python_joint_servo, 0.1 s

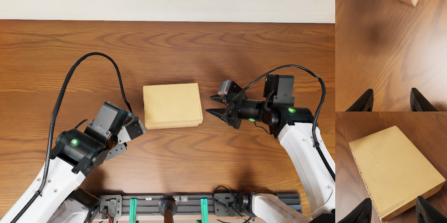R joints -3 75 49 -35 -53 -54, 292 -130 185, 33 78 -53, 92 -39 -1, 40. L joints -30 62 49 -59 -9 37, 213 164 145, 36 0 -93, -85 -41 -33, 34. Camera 64 27 788, 33 -4 -94, -2 -100 3
right.servo_j([-0.057, 1.310, 0.861, -0.620, -0.929, -0.943])
right.gripper.move(0.040)
left.servo_j([-0.531, 1.085, 0.856, -1.021, -0.160, 0.653])
left.gripper.move(0.034)

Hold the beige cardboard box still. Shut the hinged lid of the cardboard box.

finish()
